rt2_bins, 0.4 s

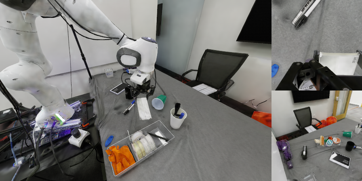R 506 -237 162, -8 13 -99, 96 -27 -11, 65. Camera 292 -648 553, 33 75 -57, 90 -44 -6

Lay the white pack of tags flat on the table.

0 137 140 94 89 132 59 181
